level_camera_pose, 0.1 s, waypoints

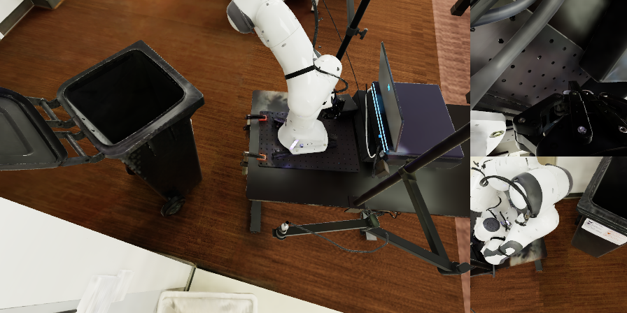R 499 1004 698, 56 81 -17, 73 -39 56, 0. Camera 1058, 1 90 44, 100 -1 0
R625751424556581483573461556000

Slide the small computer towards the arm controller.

R633752424562577485568456559000
